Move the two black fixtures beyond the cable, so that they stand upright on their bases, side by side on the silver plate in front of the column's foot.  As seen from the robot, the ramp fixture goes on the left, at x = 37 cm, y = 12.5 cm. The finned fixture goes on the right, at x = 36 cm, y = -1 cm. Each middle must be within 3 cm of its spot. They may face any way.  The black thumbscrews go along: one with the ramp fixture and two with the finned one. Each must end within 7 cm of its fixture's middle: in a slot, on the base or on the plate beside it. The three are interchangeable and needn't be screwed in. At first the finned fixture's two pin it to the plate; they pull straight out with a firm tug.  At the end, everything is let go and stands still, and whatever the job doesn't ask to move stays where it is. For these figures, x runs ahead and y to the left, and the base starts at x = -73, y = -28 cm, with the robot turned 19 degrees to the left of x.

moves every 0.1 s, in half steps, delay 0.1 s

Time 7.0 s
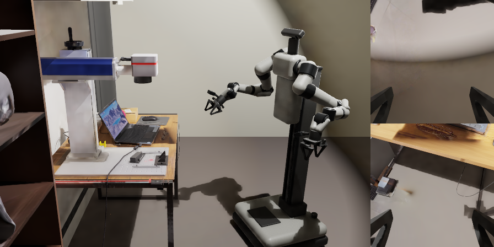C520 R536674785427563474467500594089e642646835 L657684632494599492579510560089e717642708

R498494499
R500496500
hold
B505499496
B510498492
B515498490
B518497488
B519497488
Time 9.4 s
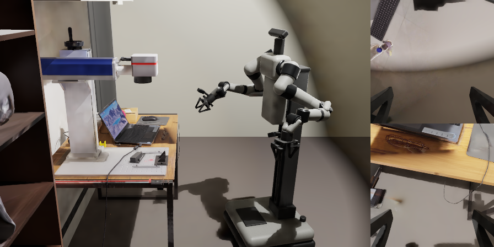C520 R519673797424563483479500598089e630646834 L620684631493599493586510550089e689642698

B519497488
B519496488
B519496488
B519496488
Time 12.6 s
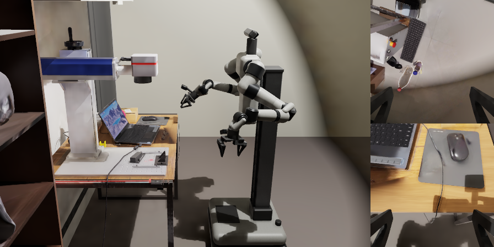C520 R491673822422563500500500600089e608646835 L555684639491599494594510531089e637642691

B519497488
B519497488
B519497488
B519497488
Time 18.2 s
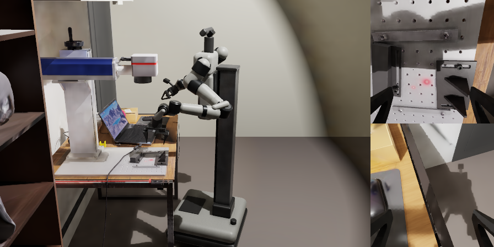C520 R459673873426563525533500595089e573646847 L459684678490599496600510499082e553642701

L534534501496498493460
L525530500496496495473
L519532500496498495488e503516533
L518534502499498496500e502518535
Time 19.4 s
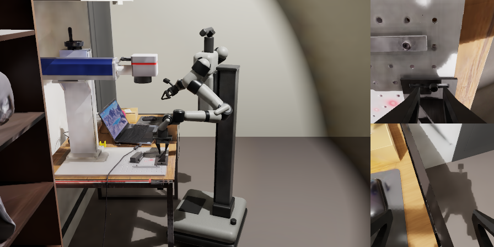C520 R459673873426563525533500595089e573646847 L469699677499599490600501501026e554649714

L502508499e491510518
Le489510517
hold
hold
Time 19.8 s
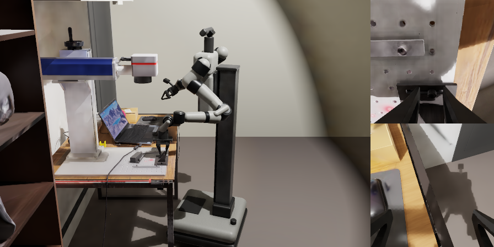C520 R459673873426563525533500595089e573646847 L469701677499600490600501501026e554650717

hold
hold
L502500499499500498473
L502500499499500498473
L500498500500500500488
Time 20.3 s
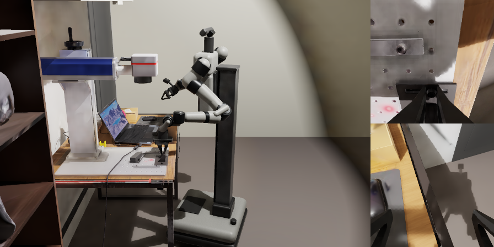C520 R459673873426563525533500595089e573646847 L469701677499599490600501501010e553650717

L500498500500500500492e493504511
L500494500500500500492e490506514
L499492503502498499492
L501488502
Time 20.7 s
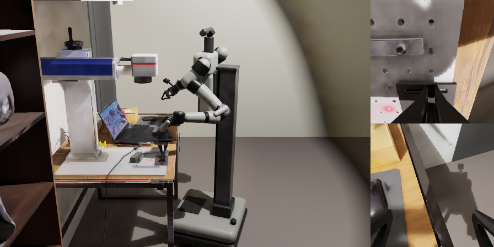C520 R459673873426563525533500595089e573646847 L469701677500599490600500501008e553651718

L501486502
L501490502
L501492502e496504512
L501496502e496504512
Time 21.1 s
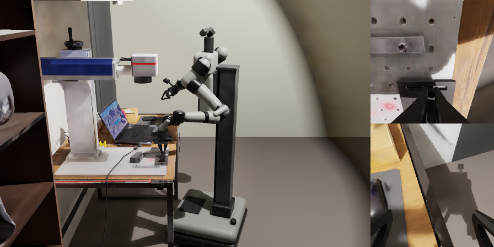C520 R459673873426563525533500595089e573646847 L469700677500600490600500501008e552651718

hold
hold
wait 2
L497500499
L493500498
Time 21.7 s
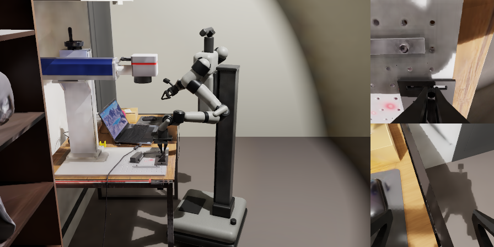C520 R459673873426563525533500595089e573646847 L469700677500600491600500501008e551652719

L487502500
L487504500
L490504501
L494500502e492502507
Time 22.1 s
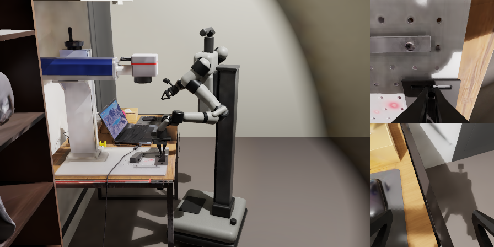C520 R459673873426563525533500595089e573646847 L468700677500600490600500501008e550652719

Le494502506
hold
hold
hold
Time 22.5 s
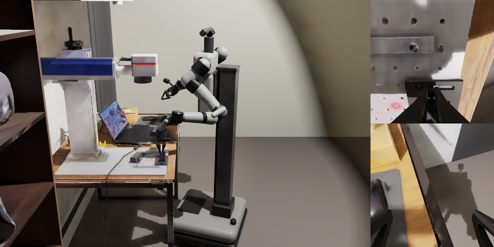C520 R459673873426563525533500595089e573646847 L467700677500600490600500501008e549653720

L500500500500500500519
L500500500500500500519
L494470500499500503515
L484438503500502506500
L489430474504502505500
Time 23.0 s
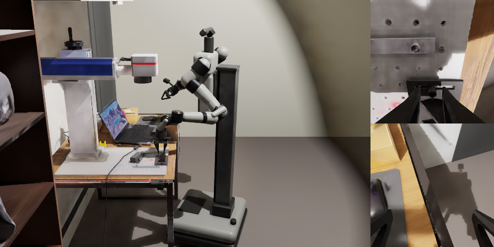C520 R459673873426563525533500595089e573646847 L466697678499600491600502502025e550652717

L502444444507502502500
L513474428508500497500
L515490432509502495500
L511496445509502497500
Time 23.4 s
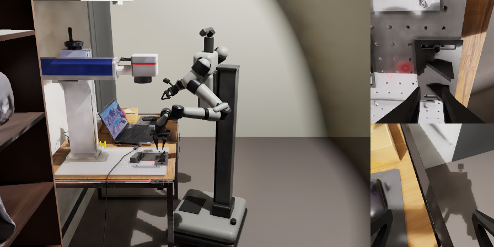C520 R459673873426563525533500595089e573646847 L466688667497600497600503502025e551645704

L510496442506502498500
L511502441508502497500
L507500447508500497500
L498510469
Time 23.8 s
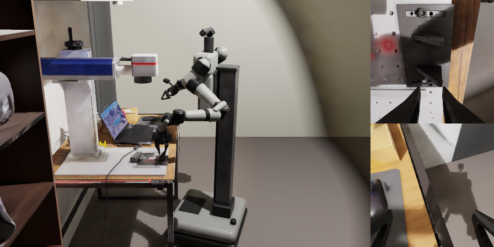C520 R459673873426563525533500595089e573646847 L470690655501600503600499502025e548641698

L494524487
L494530494
L499520496
L495512498
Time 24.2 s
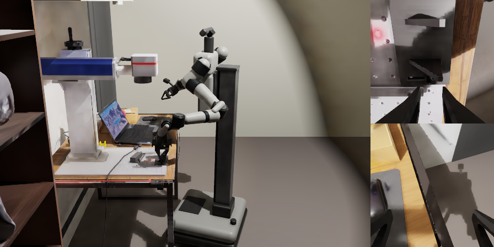C520 R459673873426563525533500595089e573646847 L471695651501600504600499502025e546641696

L492512501
L494514500
L494512500e487508506
L494512500e488510508
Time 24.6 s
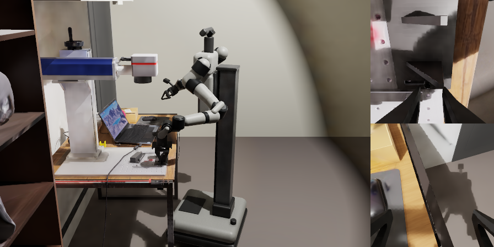C520 R459673873426563525533500595089e573646847 L471698651501600503600499502025e545641696

L493512504
L499514503
L496508501
L496502501
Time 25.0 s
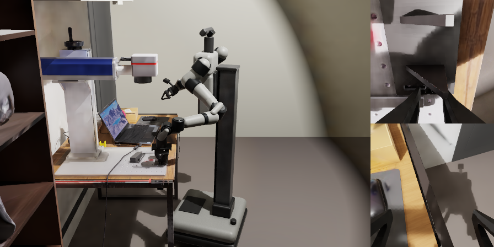C520 R459673873426563525533500595089e573646847 L470700651501600503600499501025e544642697

L494498502
L494498502
L494498502
hold
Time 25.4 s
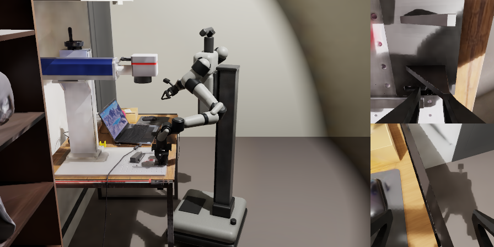C520 R459673873426563525533500595089e573646847 L470700651501600503600499501025e544642697

hold
hold
L498498501503500501474
L498498501503500501474
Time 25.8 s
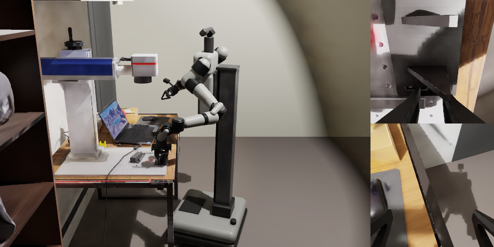C520 R459673873426563525533500595089e573646847 L470700651500600503600500501019e544642697

L498498501500500500488
L500498500500500500492
L500494500500500500492
L500490500500500500492
L502488499
L501486502
L499488503
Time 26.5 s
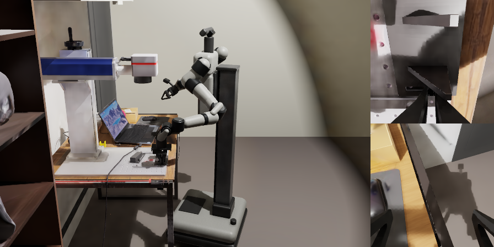C520 R459673873426563525533500595089e573646847 L470700651500600504600500501008e544643697

L499490503
L499490503
L499492503
L499492503
L500496500
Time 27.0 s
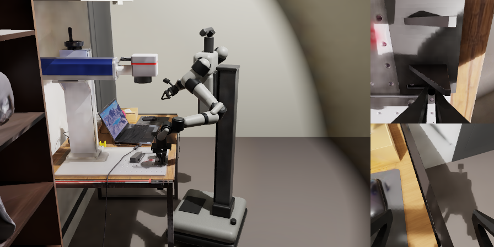C520 R459673873426563525533500595089e573646847 L469699651500600504600500501008e544642697

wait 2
L497502499
L494502500
L490502497
L487504498
L490502497
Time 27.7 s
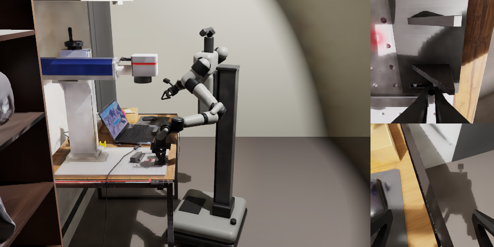C520 R459673873426563525533500595089e573646847 L468699652499600504600501500008e543642697

L495500498
hold
hold
hold
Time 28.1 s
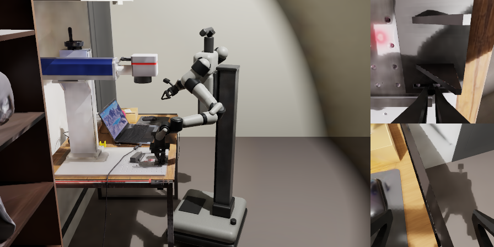C520 R459673873426563525533500595089e573646847 L467699651500600504600500500008e542643696

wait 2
L500500500500500500540
L500500500500500500540
L501468502500500500539
L499436503500500500519
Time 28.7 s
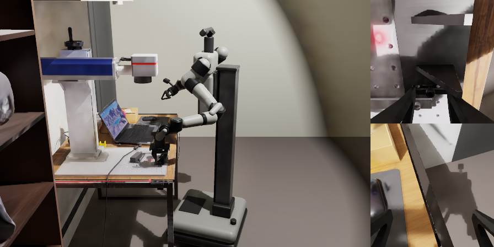C520 R459673873426563525533500595089e573646847 L467699652500600504600500501043e542642695

L469430513508506499506
L444446528518510498500
L432468530520512497500
L433488527518514496500
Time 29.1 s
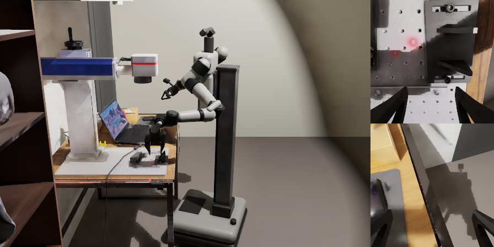C520 R459673873426563525533500595089e573646847 L459688655499599513600501497055e539638690

L438498528520512495500
L431490526518512498500
L430484524516512499500
L440486523515510499500e438460468
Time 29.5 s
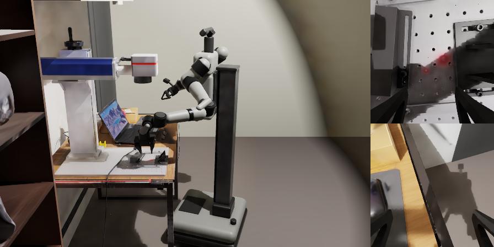C520 R459673873426563525533500595089e573646847 L447689660504596527600499491055e527632683

L455488516513508500500e452458472
L464492512509508501500
L472494512508506499500
L472492512507504502500
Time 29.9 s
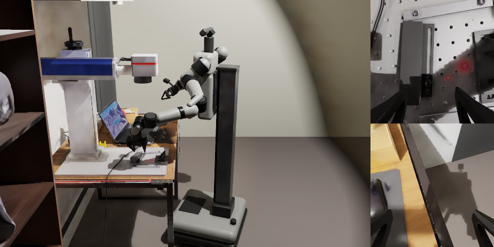C520 R459673873426563525533500595089e573646847 L439689663507594534599498486055e517626678

L472486510505504502500e474468486
L475488508505504502500e475464483
L485494505502506499500
L490498508504504499500
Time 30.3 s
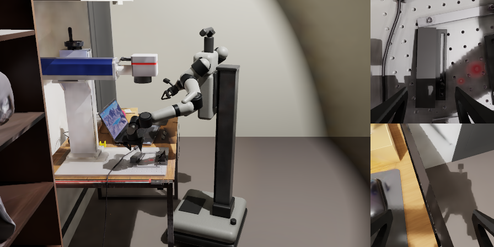C520 R459673873426563525533500595089e573646847 L434688665507592538599499484055e511622676

L484494510506502500500
L481488507505502502500
L484486503502504506500e489480493
L492490503e496484493
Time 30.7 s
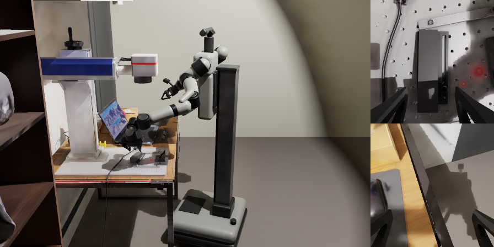C520 R459673873426563525533500595089e573646847 L433688666508591540599499484055e508620676

hold
hold
L499496504
L499496504
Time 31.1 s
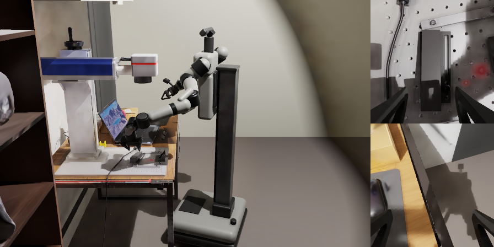C520 R459673873426563525533500595089e573646847 L432688666508591540598499483055e508619675

hold
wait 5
L499514504
L501528510
L504536511
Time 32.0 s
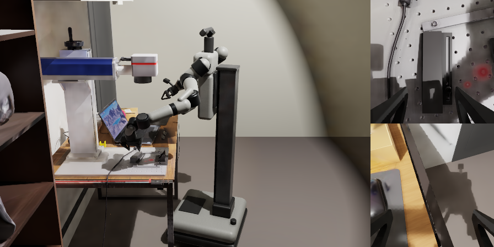C520 R459673873426563525533500595089e573646847 L432689667507591541598500483055e508619675

L500528506
L496520506
L496510499
L498508501
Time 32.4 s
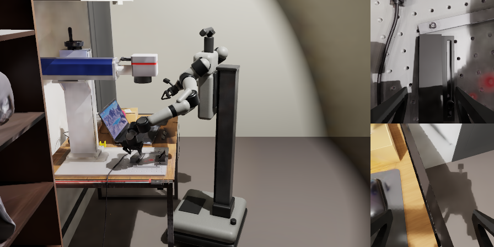C520 R459673873426563525533500595089e573646847 L433695669508591541598500482055e506619676

L498510501
L501514502e490488497
L499514503e489488498
L498512501
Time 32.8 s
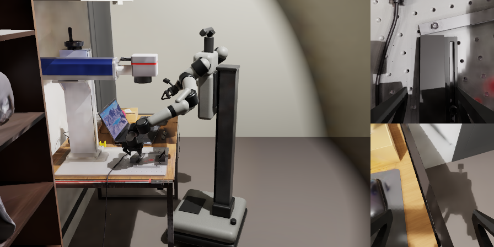C520 R459673873426563525533500595089e573646847 L433697670507591541598500482055e505619676

L500510500
L499504496
L497498497
hold
